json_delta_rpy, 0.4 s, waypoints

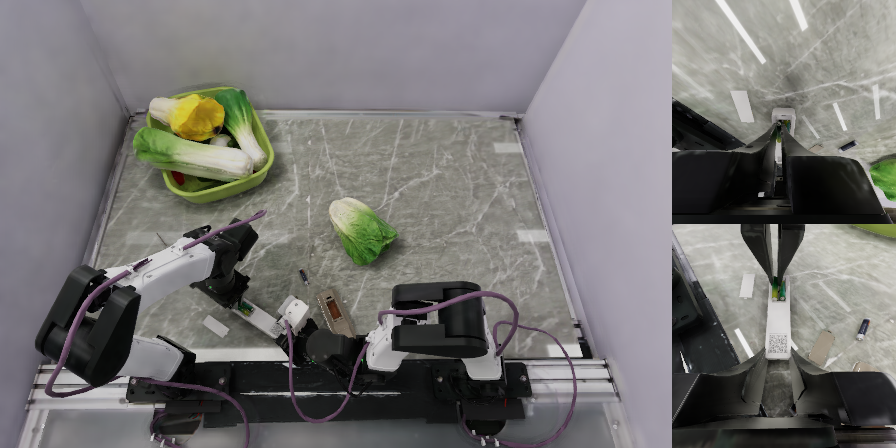R 104 108 18, 51 79 -34, 84 -55 0, 35. L 168 216 36, 9 18 -98, 83 -55 -2, 9. Camera -191 19 969, 51 -3 -86, -1 -100 3

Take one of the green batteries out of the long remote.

{"right": {"position": {"x": 0.8, "y": -1.1, "z": -1.8}, "rotation": {"roll": -0.4, "pitch": 0.3, "yaw": -0.2}, "grip": 0.26}, "left": {"position": {"x": 3.1, "y": -0.2, "z": 28.5}, "rotation": {"roll": -0.2, "pitch": -0.6, "yaw": -0.7}, "grip": 0.00}}
